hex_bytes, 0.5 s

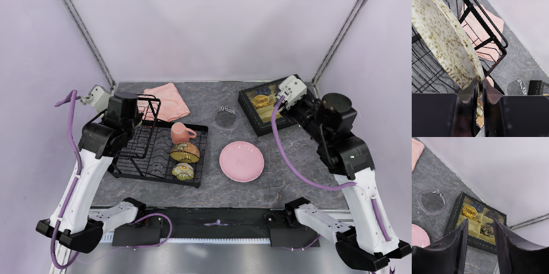R 214 522 434, -42 16 89, 72 -54 43, 34. L -262 614 444, -32 50 80, 68 -47 56, 5. Camera 969, -2 87 50, 100 2 0

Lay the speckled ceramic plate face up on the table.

80080080080080080097F7FE7FE7FD7F78017FFFFF
